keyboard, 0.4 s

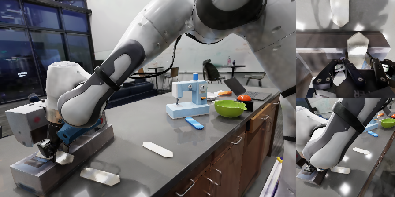R -348 313 463, -33 93 14, -38 0 -92, 49. Camera 414, -2 25 97, 100 7 0

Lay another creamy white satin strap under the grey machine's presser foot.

> r1 z23
